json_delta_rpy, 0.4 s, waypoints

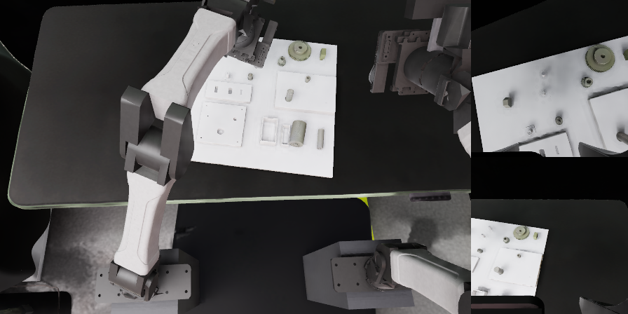R 341 -252 236, 75 0 -66, 1 -100 1, 74. L 488 23 104, 46 -19 -86, -42 -91 -2, 74. Camera -8 54 786, 35 -1 -94, -4 -100 0

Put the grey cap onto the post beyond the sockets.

{"right": {"position": {"x": 0.0, "y": 0.0, "z": -0.1}}, "left": {"position": {"x": 0.2, "y": -12.5, "z": -28.6}, "rotation": {"roll": 1.2, "pitch": 3.1, "yaw": -1.9}}}
